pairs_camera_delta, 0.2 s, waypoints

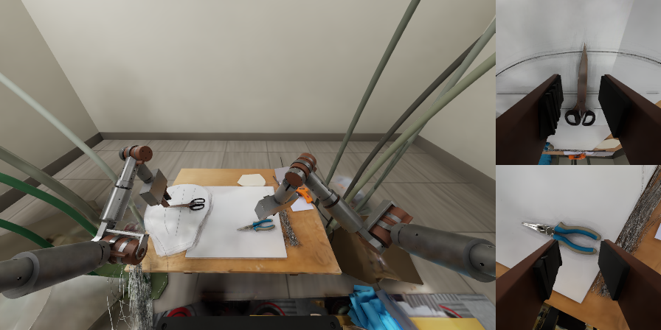R 86 203 697, -16 59 79, 89 -26 38, 37. L -385 172 799, 20 75 63, -16 -61 78, 34. Base. Camera 699, 0 -79 -61

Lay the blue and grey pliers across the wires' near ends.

R: position x=+89 y=-22 z=+18 rotation rx=-2.3 ry=+3.9 rz=+0.9 grip=-1 | L: position x=+0 y=+0 z=+0 grip=-1 | base forward=+0 left=+0 turn_left=+0.0
